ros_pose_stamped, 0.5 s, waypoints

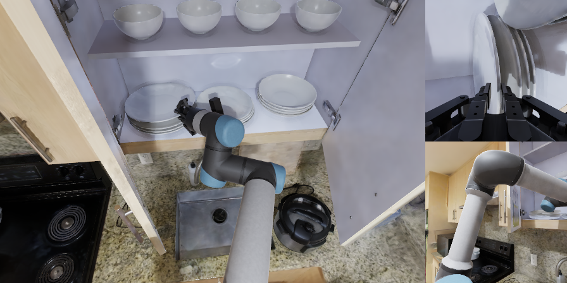R 758 98 890, 72 56 -42, -34 -26 -91, 14. Camera 153 -6 1432, 66 -1 -75, -2 -100 0
pose: {position: {x: 0.7581, y: 0.0982, z: 0.8895}, orientation: {x: -0.757, y: 0.372, z: -0.236, w: 0.483}}
gripper: {position: 0.0141}

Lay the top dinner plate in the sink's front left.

pose: {position: {x: 0.7546, y: 0.0967, z: 0.8970}, orientation: {x: -0.760, y: 0.367, z: -0.233, w: 0.483}}
gripper: {position: 0.0001}
